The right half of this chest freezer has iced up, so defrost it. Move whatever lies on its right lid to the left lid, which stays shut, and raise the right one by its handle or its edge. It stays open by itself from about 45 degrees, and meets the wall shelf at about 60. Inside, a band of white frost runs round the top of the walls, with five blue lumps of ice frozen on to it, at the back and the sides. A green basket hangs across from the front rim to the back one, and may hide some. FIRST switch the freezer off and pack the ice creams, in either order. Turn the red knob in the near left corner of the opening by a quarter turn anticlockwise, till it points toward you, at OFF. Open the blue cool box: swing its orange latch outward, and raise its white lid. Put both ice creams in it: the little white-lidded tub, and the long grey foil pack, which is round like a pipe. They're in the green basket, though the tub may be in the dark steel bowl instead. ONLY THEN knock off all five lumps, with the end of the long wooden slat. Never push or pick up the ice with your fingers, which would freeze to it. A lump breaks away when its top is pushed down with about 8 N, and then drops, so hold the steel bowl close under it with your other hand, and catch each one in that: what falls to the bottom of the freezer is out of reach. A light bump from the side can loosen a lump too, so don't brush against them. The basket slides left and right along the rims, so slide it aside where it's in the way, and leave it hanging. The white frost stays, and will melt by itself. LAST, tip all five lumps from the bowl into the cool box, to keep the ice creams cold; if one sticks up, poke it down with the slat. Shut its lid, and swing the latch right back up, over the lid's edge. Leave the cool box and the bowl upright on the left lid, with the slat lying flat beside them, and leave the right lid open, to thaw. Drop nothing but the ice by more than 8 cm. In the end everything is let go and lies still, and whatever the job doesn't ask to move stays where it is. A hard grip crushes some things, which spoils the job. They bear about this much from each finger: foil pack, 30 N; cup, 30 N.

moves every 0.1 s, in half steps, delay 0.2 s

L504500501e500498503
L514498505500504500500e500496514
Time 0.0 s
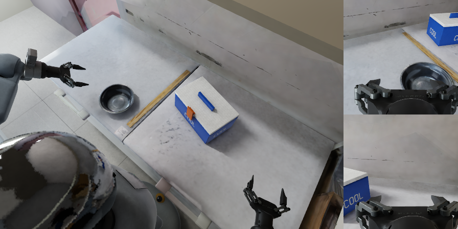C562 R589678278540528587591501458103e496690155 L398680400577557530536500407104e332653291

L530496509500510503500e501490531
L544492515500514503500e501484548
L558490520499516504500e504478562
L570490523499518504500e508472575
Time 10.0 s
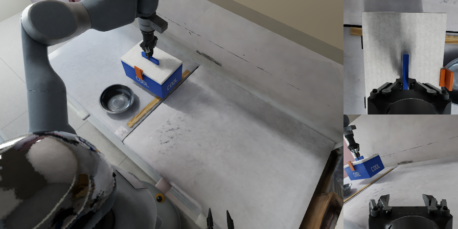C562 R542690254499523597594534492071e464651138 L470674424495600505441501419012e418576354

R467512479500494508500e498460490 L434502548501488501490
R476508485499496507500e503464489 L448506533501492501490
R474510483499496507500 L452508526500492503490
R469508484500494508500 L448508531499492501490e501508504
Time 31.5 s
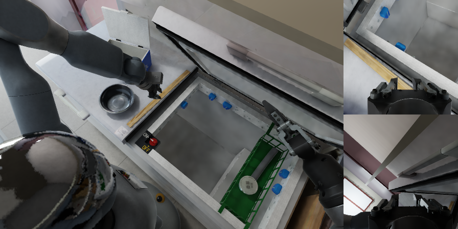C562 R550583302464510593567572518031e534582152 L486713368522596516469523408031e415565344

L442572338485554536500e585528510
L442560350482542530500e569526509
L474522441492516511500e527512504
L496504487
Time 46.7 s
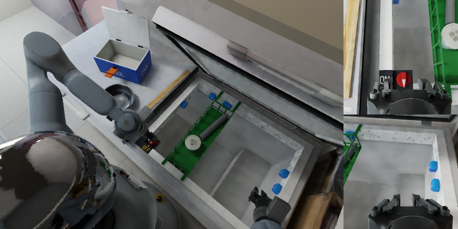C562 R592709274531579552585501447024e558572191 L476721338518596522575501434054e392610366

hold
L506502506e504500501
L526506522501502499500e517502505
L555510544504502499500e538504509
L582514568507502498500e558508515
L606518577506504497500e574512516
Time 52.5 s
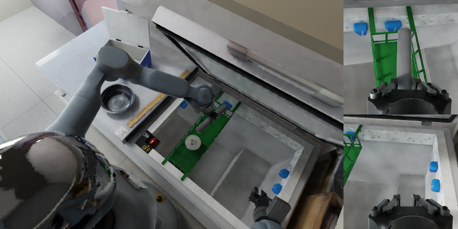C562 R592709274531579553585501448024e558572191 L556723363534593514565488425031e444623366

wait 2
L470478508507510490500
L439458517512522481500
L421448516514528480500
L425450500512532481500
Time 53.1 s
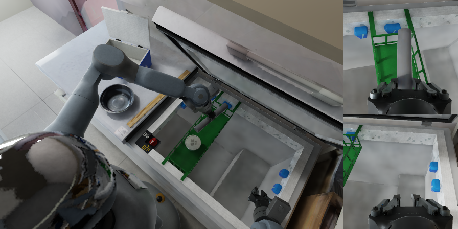C562 R592709274531579553585501448024e558572191 L551719367542589517559488420031e434622368

L425452500508534483500
L425452506507534484500e377466492
L425452511508532486500e384462482
L427450513510534487500
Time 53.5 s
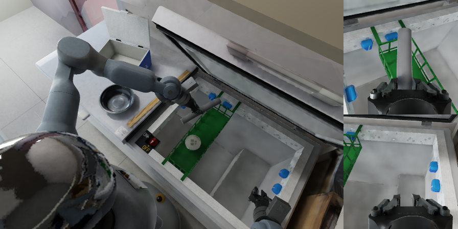C562 R592709274531579553585501448024e558572191 L536708369557582511536488408031e407618369

L427450513508534489500
L425450517508532489500
L428450517508530491500e414478462
L428452517507528493500e426476462
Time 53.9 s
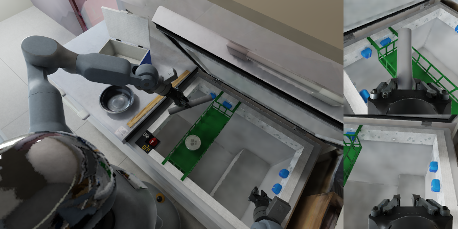C562 R592709274531579553585501448024e558572191 L521698372566575501511493401031e385614364

L431446520507528496500
L428450525506526500500
L428446528504524504500
L426446528504524507500
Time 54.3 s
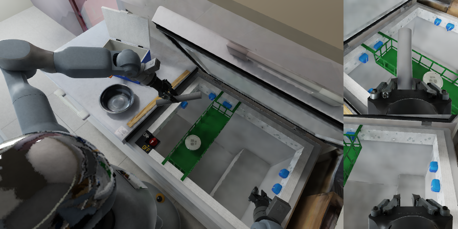C562 R592709274531579553585501448024e558572191 L506688373566574490488497401031e371611357

L434452531503518508500e484470482
L440458534503514511500e496462487
L445464533503512511500
L448472539503506511500
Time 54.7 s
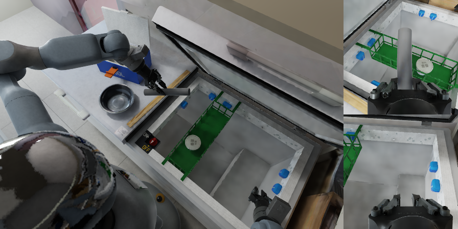C562 R592709274531579553585501448024e558572191 L491679377558579481473498404031e366608353

L444482549505502515500
L444482552506502517500e510458493
L467486535504500510500e510462493
L467494540506496508500
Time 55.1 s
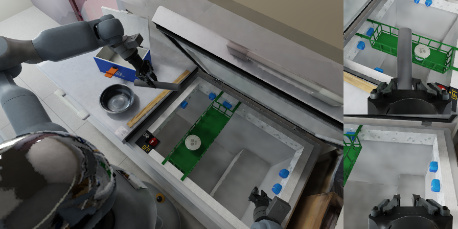C562 R592709274531579553585501448024e558572191 L481675385549585481468497405031e367604352

L458500549506494511500
L452498562507494513500
L470498540504496507500e510468493
L471500542506494506500e510466490
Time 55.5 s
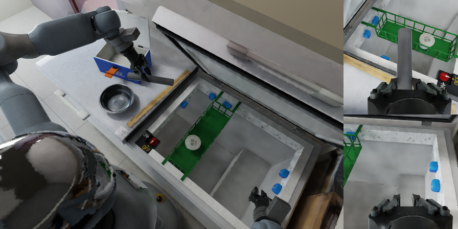C562 R592709274531579553585501448024e558572191 L473675393543589486471499404031e368598351

L459502554509492508500
L453504566510492510500
L471502542506496506500
L471500542506496503500
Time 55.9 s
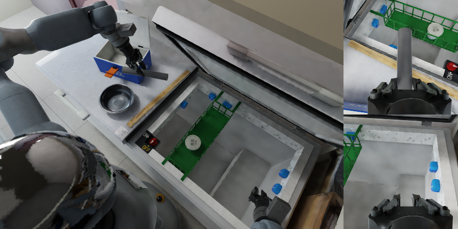C562 R592709274531579553585501448024e558572191 L466676403539592492475503403031e370594350

L458504552507496504500e510478496
L450506563509496506500e513476496
L468500544507498504500
L470500543506498500500
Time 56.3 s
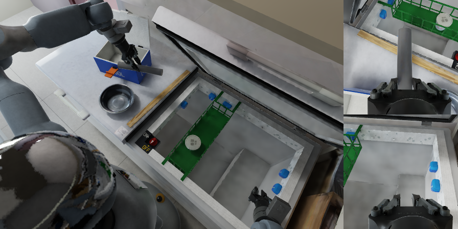C562 R592709274531579553585501448024e558572191 L459677412536593497476506403031e371592350

L460504550507502501500
L449508562509500503500
L467506540
L467504540504500499500e507496501
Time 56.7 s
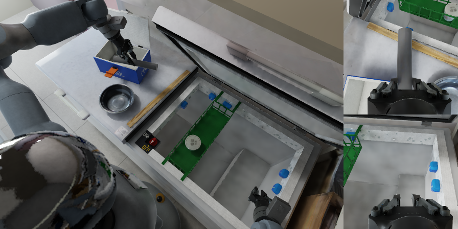C562 R592709274531579553585501448024e558572191 L452677422535594502474512404031e371592350

L458506552507506498500e507498504
L447506566511504500500
L465504542507500498500
L467504540507502496500
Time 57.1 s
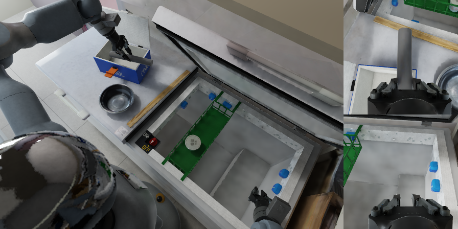C562 R592709274531579553585501448024e558572191 L445678431536593506471517406031e372593351

L460506553510506496500
L452506562513504496500
L468500544508502497500
L475500534507502496500e504500504
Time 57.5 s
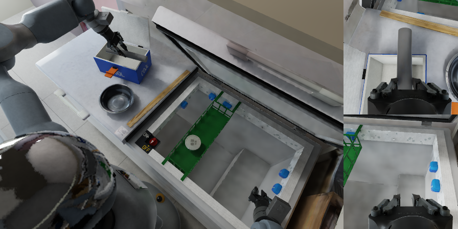C562 R592709274531579553585501448024e558572191 L438680440540591510468524408031e372595352

L477498533508504497500
L471502533507502498500
L478502526506502497500
L482502522506500497500
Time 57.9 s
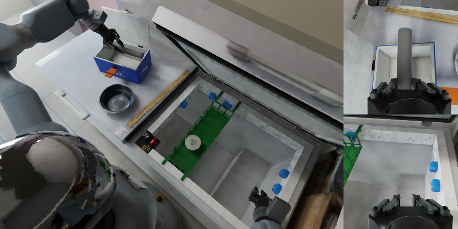C562 R592709274531579553585501448024e558572191 L434680446542590513466529410031e372596353

L488500519506500497500
L490498516
L489498514504502499500
L490498513
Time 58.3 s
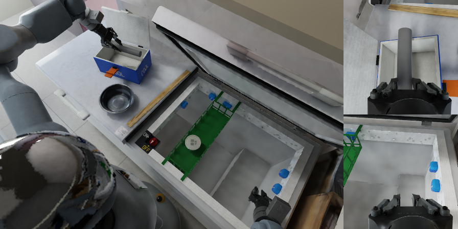C562 R592709274531579553585501448024e558572191 L431681449544589516466532412031e372598353

L490498513
L492498511503500497500
L494498509
L496498504
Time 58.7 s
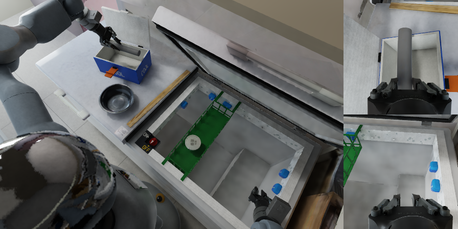C562 R592709274531579553585501448024e558572191 L430681451545588517465534413031e372599353

L499496504
L500496503
L500496503
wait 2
L500526511
L499556521
L495550511
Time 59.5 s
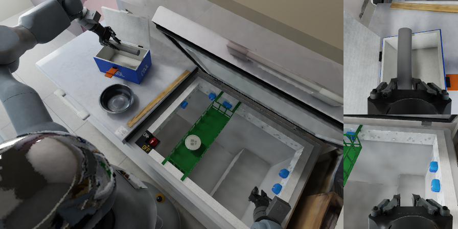C562 R592709274531579553585501448024e558572191 L430681453546587518466536413031e372600354

L496548513
L506554520
L500560511
L500558514
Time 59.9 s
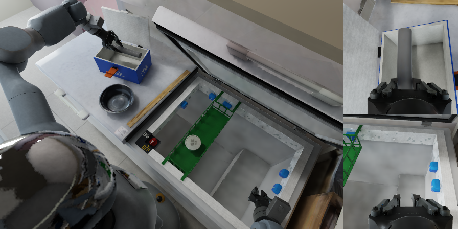C562 R592709274531579553585501448024e558572191 L431693456546587518466536413031e377603358

L506562520
L502560516
L497556514
L503554517
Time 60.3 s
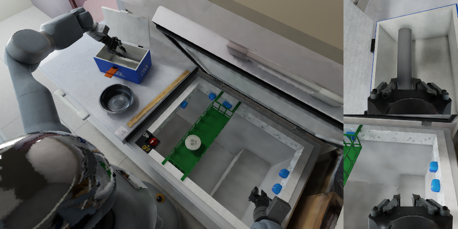C562 R592709274531579553585501448024e558572191 L432705458546587517466535413031e383608362

L500554514
L499546513
L499524510500498503518
L497508503500498503518
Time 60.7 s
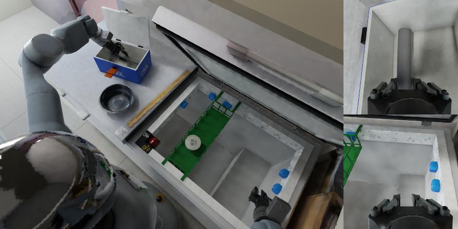C562 R592709274531579553585501448024e558572191 L433714461546587517466535413031e388614365

L499500501500500500514
hold
L496504499
L497504497
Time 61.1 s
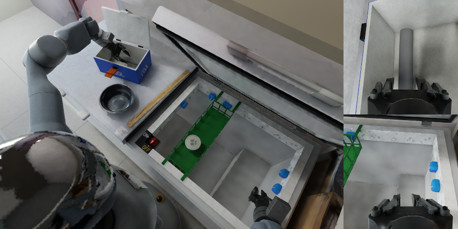C562 R592709274531579553585501448024e558572191 L433715462545587518466535413048e389615366

hold
L495456485
L488408472
L494378469
L497384463
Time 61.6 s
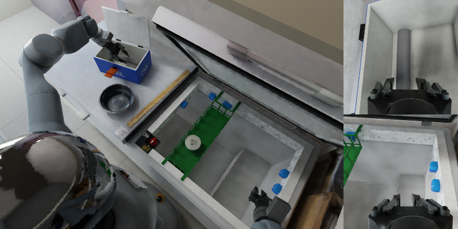C562 R592709274531579553585501448024e558572191 L430706460544588518466535413048e384610363

L497386463500502497540
L494384466501500499540
L503404439500500500540
L513424412500502497526
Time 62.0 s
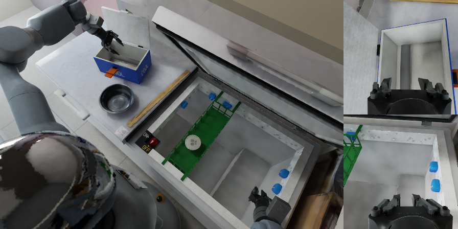C562 R592709274531579553585501448024e558572191 L428683453544588518466535413078e372601354

L517466433500504497514
L515490473500504497506e486494486
L504502493e504490499
hold
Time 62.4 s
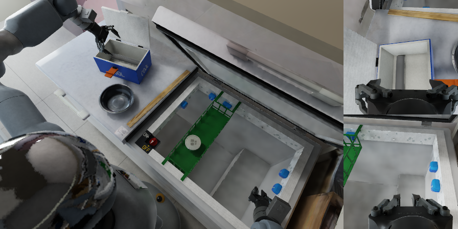C562 R592709274531579553585501448024e558572191 L430674442545587518466535413103e362599346

hold
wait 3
L521500495e510492504
L582502484500504500500e529480514
L659516459499510499500e557468527
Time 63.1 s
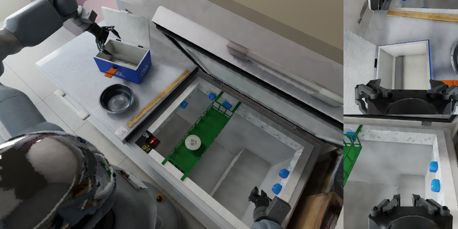C562 R592709274531579553585501448024e558572191 L431673442545587518466536413103e365596347

L728544414494514500500e587464540
L763586354487518504500e613468550
L665570387490516504500e574486533
L654600346486518509500e585498535
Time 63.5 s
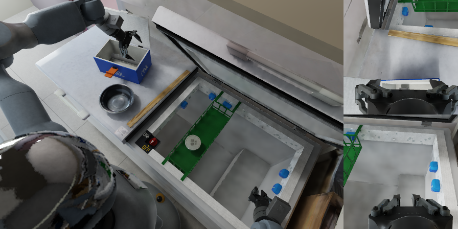C562 R592709274531579553585501448024e558572191 L473680428547587514461534414103e378591353

L684638280480516512500e622512549
L638610300482522510500e594510535
L587616289479518513500e588526530
L583630247479516516500e612544533
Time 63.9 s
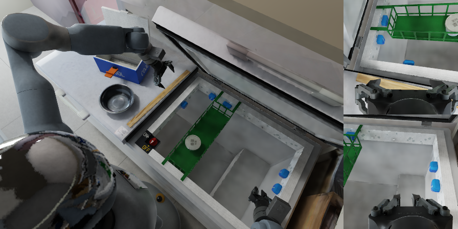C562 R592709274531579553585501448024e558572191 L503701392542591498448522417103e399591361

L553600278480522514500e585534524
L514578313483518514500e565538516
L511566324487512513500e568542513
L497556327485516510500e558536512
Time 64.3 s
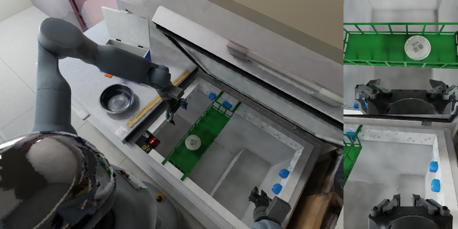C562 R592709274531579553585501448024e558572191 L515719356533593486441509420103e415597365

L493522432493508504500e520516505
L501504487
hold
hold
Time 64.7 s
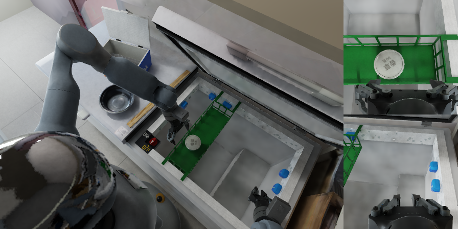C562 R592709274531579553585501448024e558572191 L514726334527594478435501424103e422602367

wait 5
L521520504
L543540511
L537534511
L538534515e555506492
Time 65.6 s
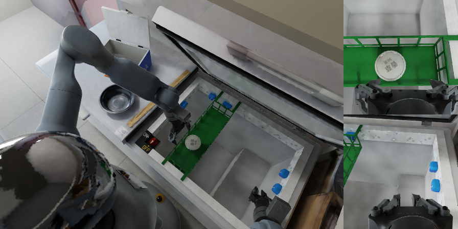C562 R592709274531579553585501448024e558572191 L518730334527594477435500424103e427604366

L548542513e568510488
L531536514
L520538508
L521544501
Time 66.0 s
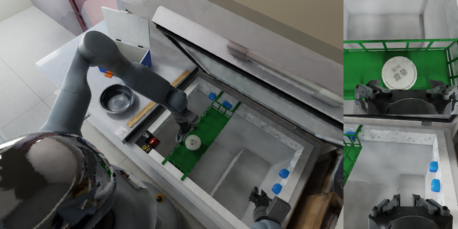C562 R592709274531579553585501448024e558572191 L526737336527593477435500424103e438608365

L518554493
L517550494e537528494
L510530496500498500494e523514494
L500512503501498501494
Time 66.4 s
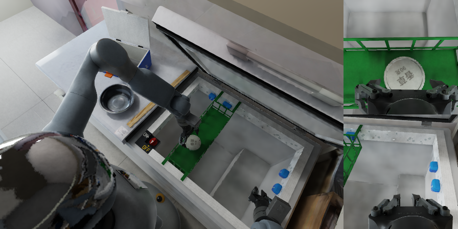C562 R592709274531579553585501448024e558572191 L530746335528593477435501424103e443612365

L499502507501498499487
L499500504500500500487
L497502500500500500487
L499502501500500500487
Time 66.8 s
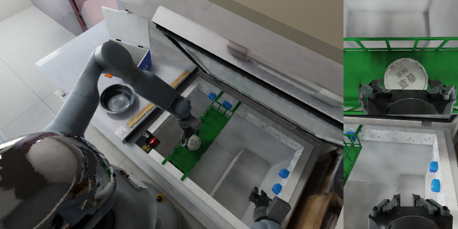C562 R592709274531579553585501448024e558572191 L530748335528593477436501424090e445614364

L497502500500500500487
L497500500500500500488
L497500500500500500491
L497500500500500500494
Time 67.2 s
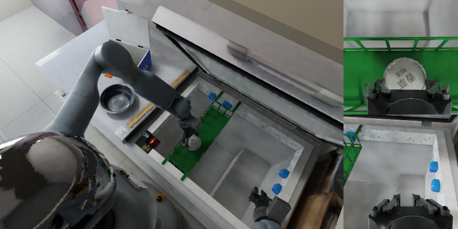C562 R592709274531579553585501448024e558572191 L530748335528593478436501424080e445614364

L497500500500500500494
L499480499500500500504
L500458500
L506432500
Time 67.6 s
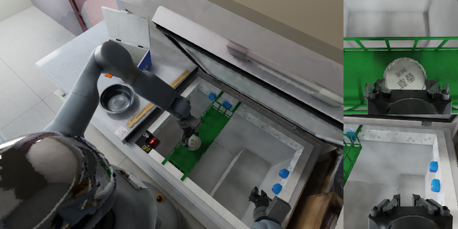C562 R592709274531579553585501448024e558572191 L529747335527594478436501424080e444612364

L508422500
L508412497e486434486
L508406497e486426480
L507402498
